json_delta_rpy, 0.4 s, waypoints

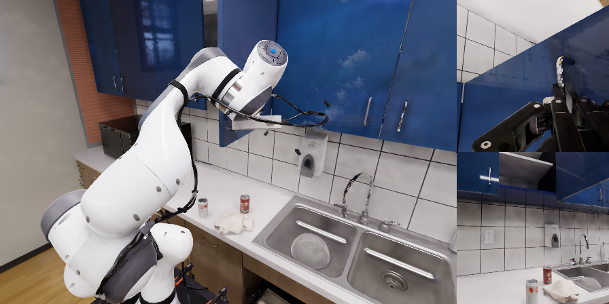R 335 -90 665, 54 60 -59, -74 68 1, 8. Camera -327 -530 856, 75 55 -37, 59 -81 0

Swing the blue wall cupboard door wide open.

{"arm": {"position": {"x": 2.5, "y": 1.3, "z": 2.0}, "rotation": {"roll": 0.1, "pitch": -0.4, "yaw": -0.1}, "grip": 0.30}}
